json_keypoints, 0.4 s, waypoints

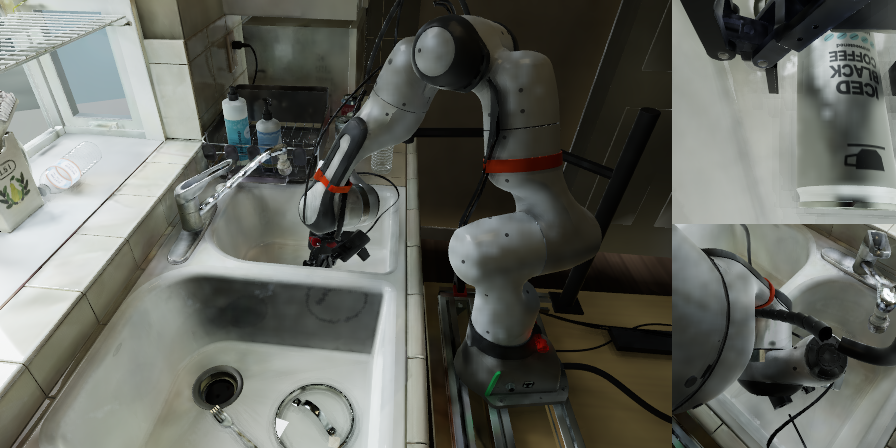R 391 -215 -167, 13 24 -96, -36 -89 -28, 79. Camera 247 604 657, 9 -80 -60, -99 -11 0
{"arm": {"points": [375.4, -244.7, -51.4, 408.6, -171.1, -153.1, 372.9, -259.5, -180.4]}}

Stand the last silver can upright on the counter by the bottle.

{"arm": {"points": [380.7, -248.2, -58.3, 411.0, -184.7, -162.6, 383.3, -251.8, -184.1]}}
